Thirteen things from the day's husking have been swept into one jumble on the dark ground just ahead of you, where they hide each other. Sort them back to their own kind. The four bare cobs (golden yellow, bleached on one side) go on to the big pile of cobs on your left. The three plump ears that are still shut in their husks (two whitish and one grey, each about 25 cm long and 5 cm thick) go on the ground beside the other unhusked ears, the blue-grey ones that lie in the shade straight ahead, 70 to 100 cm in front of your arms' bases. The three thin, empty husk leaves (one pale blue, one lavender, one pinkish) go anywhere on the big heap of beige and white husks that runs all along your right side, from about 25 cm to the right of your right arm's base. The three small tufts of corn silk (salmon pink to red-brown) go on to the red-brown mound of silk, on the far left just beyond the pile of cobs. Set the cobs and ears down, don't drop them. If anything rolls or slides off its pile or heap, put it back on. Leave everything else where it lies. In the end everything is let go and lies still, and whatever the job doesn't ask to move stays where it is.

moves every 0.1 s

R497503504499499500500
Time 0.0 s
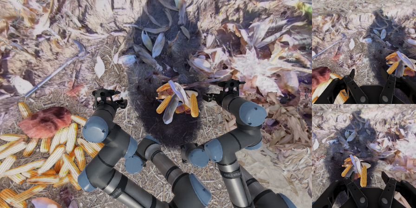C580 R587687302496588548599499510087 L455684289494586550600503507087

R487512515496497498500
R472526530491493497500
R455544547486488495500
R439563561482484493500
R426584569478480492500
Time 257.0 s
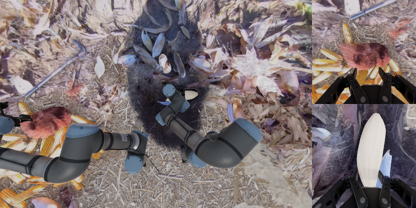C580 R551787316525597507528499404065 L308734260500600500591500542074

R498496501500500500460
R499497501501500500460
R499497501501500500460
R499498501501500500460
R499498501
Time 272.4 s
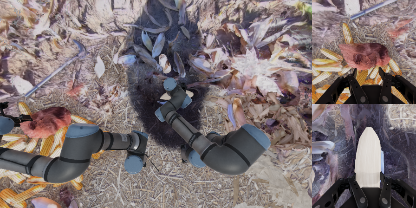C580 R548772317522597502509500400073 L308734260500600500591500542074

R503478503
R503478503
R503478503
R503477503
R503476503
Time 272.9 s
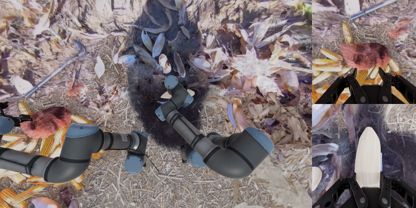C580 R549765318522597502509500400073 L308734260500600500591500542074

R503476503
R503478503
R503478503
R504478503
R504477503
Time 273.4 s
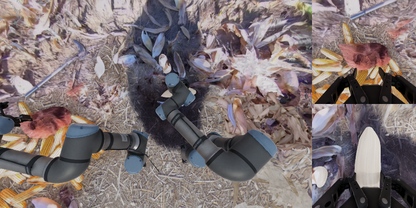C580 R549758319522597502509500400073 L308734260500600500591500542074

R504476503
R504476503
R503479503
R503484502
R502490501
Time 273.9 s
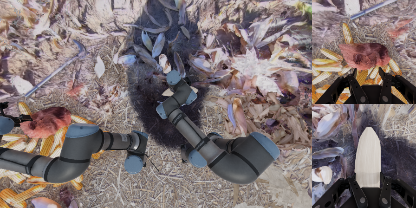C580 R550752319522597502509500400073 L308734260500600500591500542074

R502494501
R501497501
hold
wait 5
R500500503500498501490
R499500508499496501490
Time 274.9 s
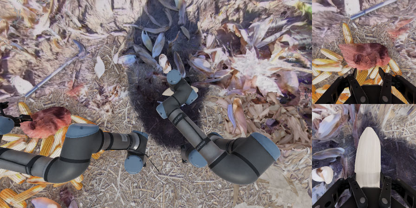C580 R550751320522597502510500400073 L308734260500600500591500542074

R498499514499493502490
R496498520498490503490
R495497527498487504490
R495497533497484504490
R495497539497482505490
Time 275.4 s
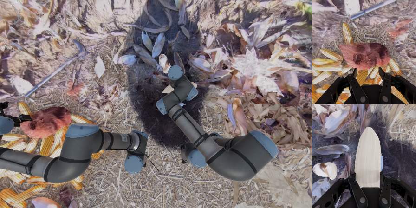C580 R549750326519598502521498402073 L308734260500600500591500542074

R496497545497479505490
R498497550498477506490
R500497555498475506490
R502497560499473506490
R505497564499471506490
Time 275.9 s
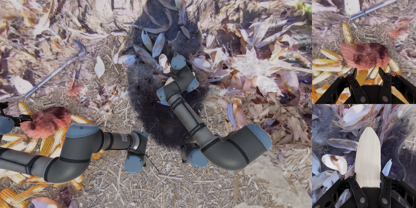C580 R549749341513599504544498410073 L308734260500600500591500542074

R508498567500469506490
R511499570501468506490
R514500572501467506490
R518501573502467506490
R522503574503467505490
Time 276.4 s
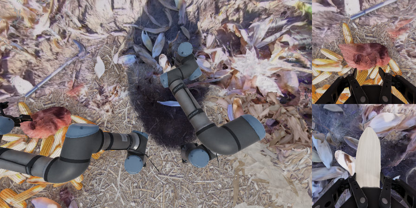C580 R553748362505600507571502430073 L308734260500600500591500542074

R526504574504466505490
R529505573505466504490
R532505572506467503490
R535506569507467503490
R537507566508468502490
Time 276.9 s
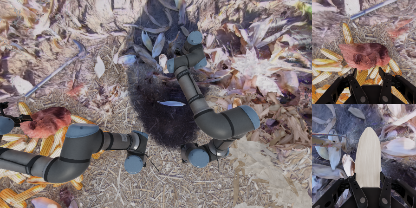C580 R561749384497599513591508458073 L308734260500600500591500542074

R539507563508470501490
R539508559508471500490
R539508555508473500490
R538508550508475499490
R537508544507477499490
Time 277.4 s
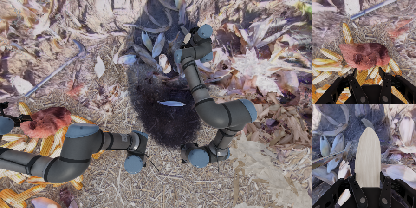C580 R573751401492598520599510487073 L308734260500600500591500542074

R534508539507479499490
R530507533506482499490
R526506528505485499490
R521505522504488499490
R515504516503491499490
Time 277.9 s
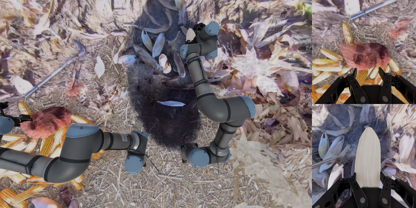C580 R582753411490597524599509506073 L308734260500600500591500542074

R509503510502494499490
R505502506501497500490
R502502503
R500501502
hold
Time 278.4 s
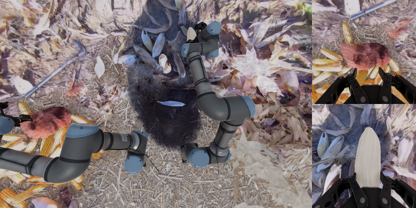C580 R584754413489596524599509510073 L308734260500600500591500542074

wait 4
R498504504500498500490
R496508508500497500490
R493511511500496500490
R492514514500495500490
R491515515500494500490
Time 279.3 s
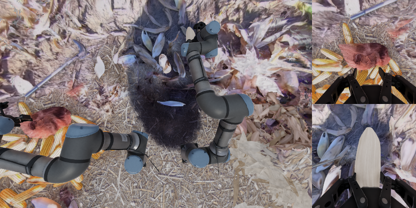C580 R583756416488596524599509513073 L308734260500600500591500542074

R490515516500494500490
R492513514500495500490
R491513514500495499490
R491514514500495499490
R491515515500494499490
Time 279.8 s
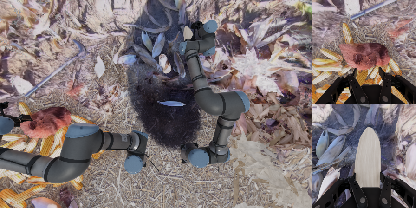C580 R580760420487596524598509518073 L308734260500600500591500542074

R491515516500494500490
R491516516500494500490
R490516516500494500490
R491513514500495500490
R491515511500494500490
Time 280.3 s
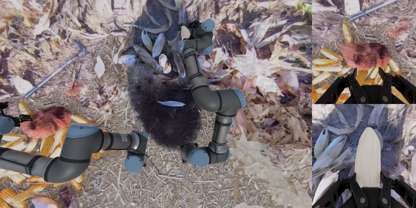C580 R578765425486596523597509524073 L308734260500600500591500542074

R492517509500493500490
R492519507499491501490
R491521506499490501490
R493518504499492501490
R493519504499492501490
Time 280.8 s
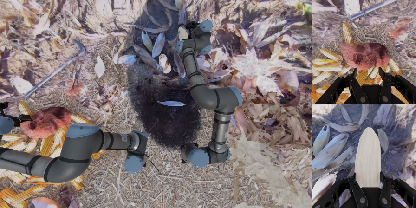C580 R575770427483596522594510532073 L308734260500600500591500542074

R494519504500492500490
R493520505500491500490
R493521505500491501490
R493518505500492501490
R492518503500492501490
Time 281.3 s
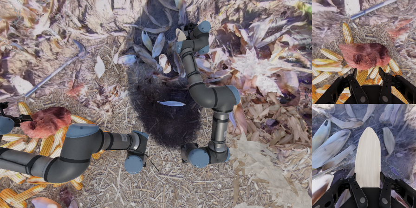C580 R573776429480596520591510540073 L308734260500600500591500542074

R491518501500491500490
R489519500500491500490
R491515500500492500490
R492513499500494500490
R494510500500496500490
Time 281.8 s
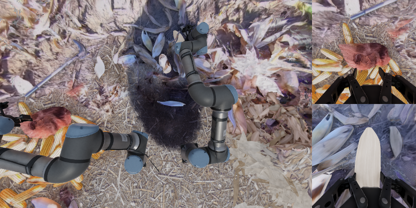C580 R571781429479596518588511547073 L308734260500600500591500542074

R496509500
R497508500
R497508499
R498508499
R498507499500500500514
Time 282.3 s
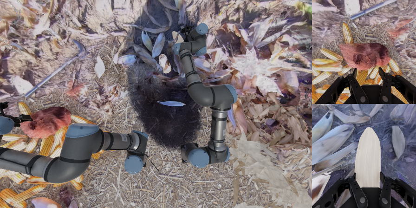C580 R570783429478596518587510548073 L308734260500600500591500542074

R498506499499500500514
R499504499499500500514
R499502499499500500515
R499501499500500500512
hold
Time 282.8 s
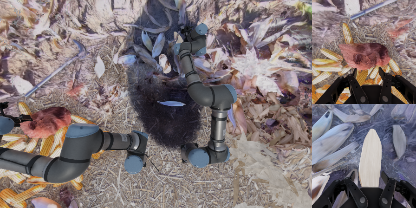C580 R570784429478596518587511548087 L308734260500600500591500542074

hold
hold
hold
hold
R500498500
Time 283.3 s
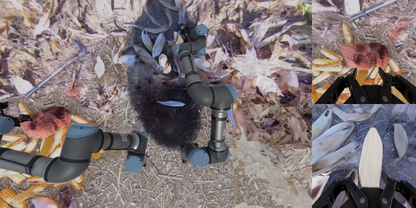C580 R569785429478596518587511548087 L308734260500600500591500542074

R500497501
R502492500
R503487498
R504482497
R505479496
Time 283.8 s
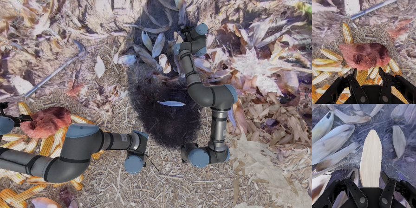C580 R570782428478596518587511548087 L308734260500600500591500542074

R507478495
R507478496
R507480492
R507482488
R506484485
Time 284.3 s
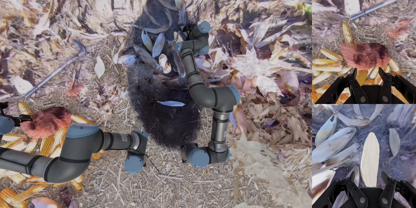C580 R571775427478596518587510548087 L308734260500600500591500542074

R506485483
R506485482
R507485481
R507486481
R506488483
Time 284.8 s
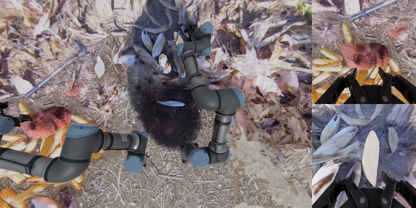C580 R573771421479596518587510548087 L308734260500600500591500542074

R506488483
R506487483
R506487482
R506486482
R506486481
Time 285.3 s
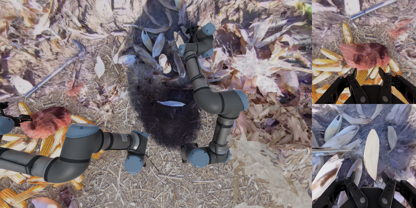C580 R575766416479596518587510548087 L308734260500600500591500542074

R506486481
R506486481
R506487483
R506487483
R506487483
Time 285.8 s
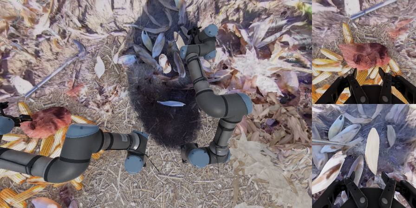C580 R576762411479596518587510548087 L308734260500600500591500542074

R506487483
R506486482
R506486482
R506486481
R506486481
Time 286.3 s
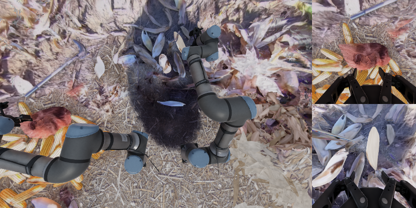C580 R578758405479596518587510548087 L308734260500600500591500542074

R505488483
R504491488
R503495492
R502497496
R501499498
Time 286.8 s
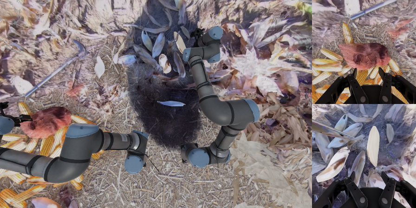C580 R579755402479596518587510548087 L308734260500600500591500542074

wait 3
R497501496499499499500
R486500486499495498500
R469499469499489496500
R451498448499482495500
R435498425498475493500
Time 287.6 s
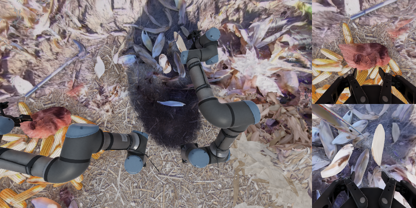C580 R573755395479597515583509555087 L308734260500600500591500542074

R425500402498469491500
R440500418499474492500
R440504403499470491500
R444508389499467491500
R457507409499473493500
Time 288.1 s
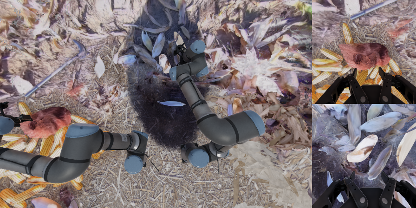C580 R553755367484598508563504577087 L308734260500600500591500542074

R460511393499469492500
R467516383499466491500
R473522370498462489500
R482519396499469491500
R491522396499469491500
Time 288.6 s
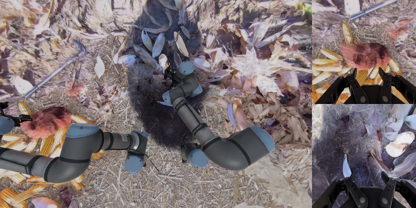C580 R544760333492600502534501594087 L308734260500600500591500542074

R499524402499470492500
R504526406499471492500
R508525416499474493500
R508520436499479495500
R506514458500486497500
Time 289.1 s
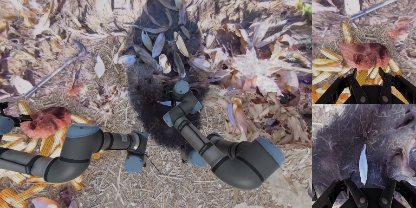C580 R545766307499600500507500600087 L308734260500600500591500542074

R504508476500492498500
R502505488500496499500
R501502495
R500501498
hold
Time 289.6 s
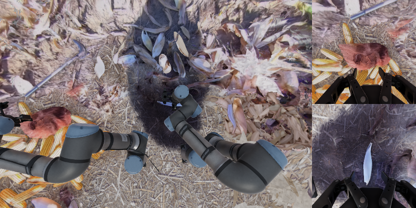C580 R545768302500600500502500600087 L308734260500600500591500542074

hold
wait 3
R499505502498499500472
R498510503495499500472
R497516503492499500472
R496519504490498500490
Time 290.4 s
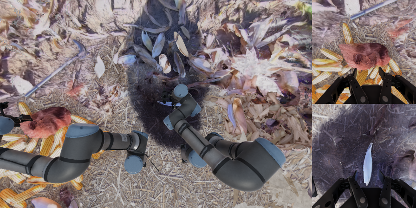C580 R545770303500600497501503600066 L308734260500600500591500542074

R496520504489498500486
R495521504488498500500
R495521504488498500500
R495522504488498500500
R497522502491499500500
